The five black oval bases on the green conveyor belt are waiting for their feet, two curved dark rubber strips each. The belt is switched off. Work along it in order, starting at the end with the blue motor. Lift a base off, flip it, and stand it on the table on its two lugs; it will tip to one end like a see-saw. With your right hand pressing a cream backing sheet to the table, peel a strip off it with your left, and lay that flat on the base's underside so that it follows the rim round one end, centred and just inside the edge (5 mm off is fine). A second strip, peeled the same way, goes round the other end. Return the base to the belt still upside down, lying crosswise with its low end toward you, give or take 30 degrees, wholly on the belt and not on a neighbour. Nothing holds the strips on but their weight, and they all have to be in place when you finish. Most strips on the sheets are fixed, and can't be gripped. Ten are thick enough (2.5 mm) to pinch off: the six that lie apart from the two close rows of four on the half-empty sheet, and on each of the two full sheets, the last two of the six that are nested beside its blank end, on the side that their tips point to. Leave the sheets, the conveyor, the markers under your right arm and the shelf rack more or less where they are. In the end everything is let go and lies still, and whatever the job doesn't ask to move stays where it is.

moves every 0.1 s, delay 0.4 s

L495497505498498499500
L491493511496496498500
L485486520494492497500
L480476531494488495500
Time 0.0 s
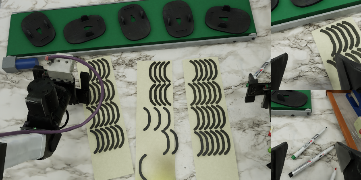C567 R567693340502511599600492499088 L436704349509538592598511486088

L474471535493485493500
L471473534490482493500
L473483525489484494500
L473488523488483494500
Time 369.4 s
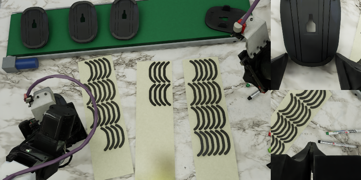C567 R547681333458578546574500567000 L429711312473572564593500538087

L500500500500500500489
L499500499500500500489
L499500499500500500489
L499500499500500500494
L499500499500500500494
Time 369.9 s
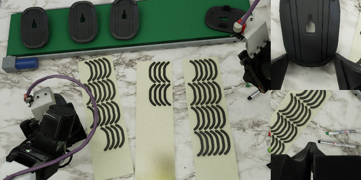C567 R547681333458578546574500567000 L429711313474572565593500538081

L500500499500500500494
L500500499499500500504
L500498500500500500490
L501496501501500499490
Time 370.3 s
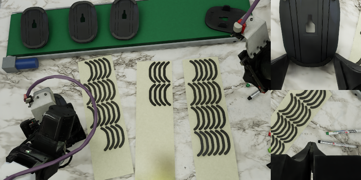C567 R547681333458578546574500567000 L429711313474571565593500538080

L501491503504500498490
L502487505506500497490
L502480504505500498490
L501476501502500500490
L500466499498500501490
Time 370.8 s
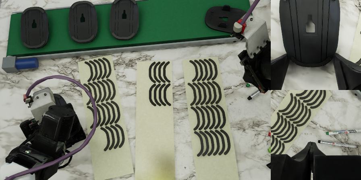C567 R547681333458578546574500567000 L429711312474571565593499537080

L501453501498500501490
L510445511498502501490
L518446515496503501490
L526460521494506502490
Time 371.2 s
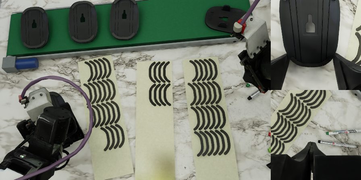C567 R547681333458578546574500567000 L429707312475569568593497538080

L531473525494507502490
L528485522495506502490
L529488524496506501490
L533482531500507499490
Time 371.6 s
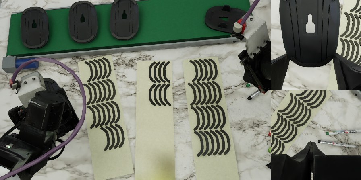C567 R547681333458578546574500567000 L431691317476569569593496536080

L533482532501506498490
L536485534501507498490
L538486535501508498490
L537486535502508498490
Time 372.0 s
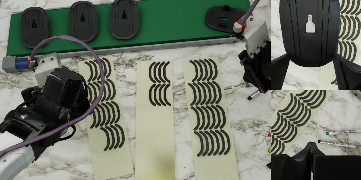C567 R547681333458578546574500567000 L439688323478574564595502530080

L539487536502509498490
L540487537503509498490
L539486536504509497490
L541487538504509497490
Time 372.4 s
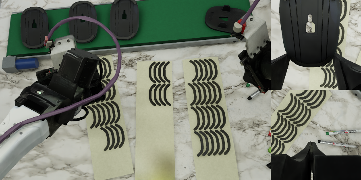C567 R547681333458578546574500567000 L447686332481575563597503525080

L541487539504509497490
L540487538504509497490
L542488538504509497490
L542489537504510498490
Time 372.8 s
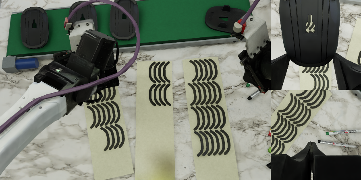C567 R547681333458578546574500567000 L456685340485576563598504518080

L541488535504509498490
L542489535503510498490
L542491535503510498490
L539491532502509498490
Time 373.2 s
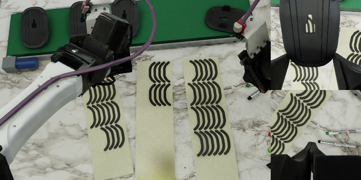C567 R547681333458578546574500567000 L465684350490576564599503512080

L540494531502509498490
L540495530501510499490
L538495528501509499490
L540497529501510499490
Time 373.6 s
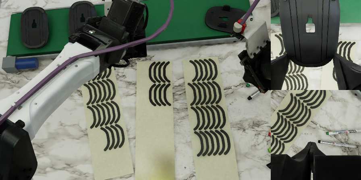C567 R547681333458578546574500567000 L475683361495575566600502505080

L540500528501510500490
L538501526501509500490
L538507525501509500490
L536512523501509500490
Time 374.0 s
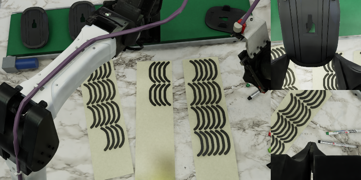C567 R547681333458578546574500567000 L484683370501574567600501498080

L534512521501508500490
L527516514501507499490
L521517507501505499490
L516515502501504499490
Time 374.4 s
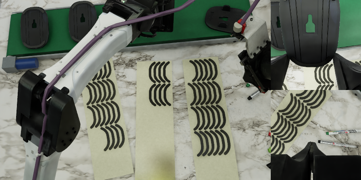C567 R547681333458578546574500567000 L493685380505574567600502491080

L516513504502503498490
L516513504502503498490
L516514504502503498490
L515514503502502498490
